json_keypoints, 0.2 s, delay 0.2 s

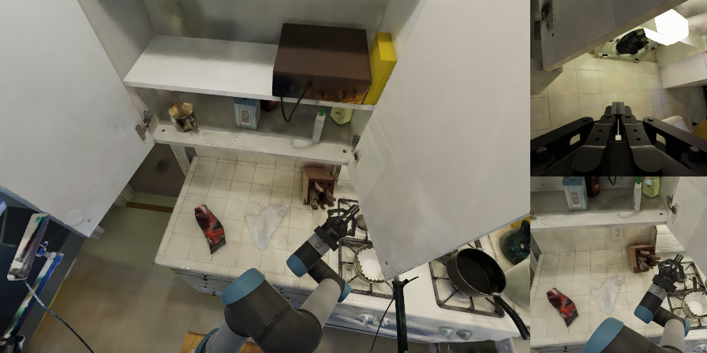R 582 -296 370, 70 -63 35, -62 -77 -14, 1. Camera 155 -43 1186, 53 8 -84, 15 -99 0
{"arm": {"points": [498.5, -220.9, 327.7, 588.5, -287.8, 371.6, 575.3, -304.1, 368.6]}}

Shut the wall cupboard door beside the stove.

{"arm": {"points": [501.8, -283.0, 320.6, 560.3, -336.9, 411.1, 545.0, -349.8, 411.0]}}
